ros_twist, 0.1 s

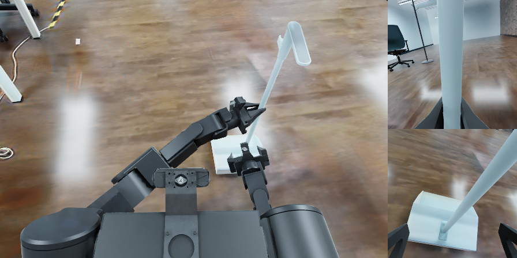R 445 -235 308, 93 -1 -37, 10 -95 29, 99. L 468 -254 532, 33 -93 15, -92 -35 -15, 15. Camera -114 -12 1151, 63 -2 -78, -3 -100 1

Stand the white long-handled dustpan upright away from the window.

right_twist: {linear: {x: 0.000, y: 0.000, z: 0.000}, angular: {x: 0.00, y: 0.00, z: 0.00}}
right_gripper: {position: 0.099}
left_twist: {linear: {x: 0.009, y: 0.007, z: -0.015}, angular: {x: 0.00, y: 0.00, z: 0.00}}
left_gripper: {position: 0.000}
